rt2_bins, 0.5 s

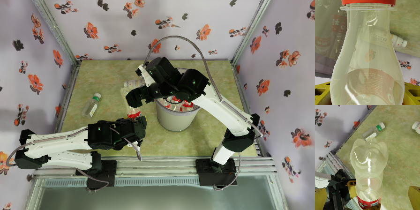R 196 63 385, 29 68 -67, 66 -65 -38, 92. L 157 87 259, 77 -26 -58, 8 94 -32, 55. Camera -180 -1 942, 51 -1 -86, -2 -100 0

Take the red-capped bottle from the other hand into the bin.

0 140 155 105 129 126 130 2 128 128 128 130 127 127 119
